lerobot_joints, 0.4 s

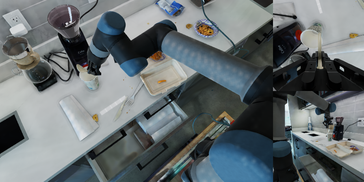R joints -179 -82 99 -126 -72 115, 599 222 215, 30 31 -90, -91 38 -17, 8. Camera 159 336 841, 34 -29 -90, -64 -77 0
{"j1.pos": -178.9, "j2.pos": -82.2, "j3.pos": 99.3, "j4.pos": -126.1, "j5.pos": -72.0, "j6.pos": 115.0, "grip.pos": 10}

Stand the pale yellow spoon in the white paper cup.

{"j1.pos": -180.4, "j2.pos": -75.0, "j3.pos": 89.2, "j4.pos": -119.7, "j5.pos": -69.0, "j6.pos": 127.7, "grip.pos": 0}
